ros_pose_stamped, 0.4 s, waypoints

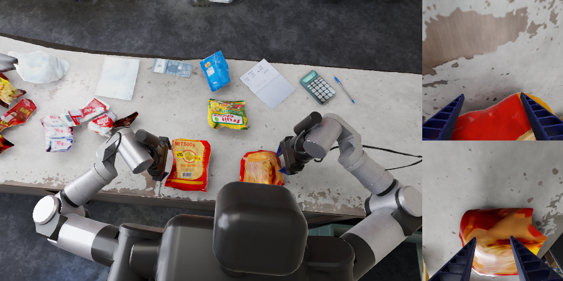R 326 -173 58, -2 16 -99, -97 -23 -1, 51. L 308 227 30, 16 -18 -97, 98 -5 18, 85. Camera 36 58 1116, 32 2 -95, 8 -100 1
right_pose: {position: {x: 0.3260, y: -0.1726, z: 0.0581}, orientation: {x: -0.780, y: 0.620, z: 0.059, w: 0.054}}
right_gripper: {position: 0.0513}
left_pose: {position: {x: 0.3084, y: 0.2270, z: 0.0295}, orientation: {x: 0.726, y: 0.677, z: -0.001, w: 0.122}}
left_gripper: {position: 0.0851}

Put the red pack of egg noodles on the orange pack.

right_pose: {position: {x: 0.3260, y: -0.1138, z: 0.0779}, orientation: {x: -0.758, y: 0.645, z: 0.050, w: 0.086}}
right_gripper: {position: 0.0318}
left_pose: {position: {x: 0.3084, y: 0.2270, z: 0.0295}, orientation: {x: 0.725, y: 0.677, z: -0.001, w: 0.122}}
left_gripper: {position: 0.0862}
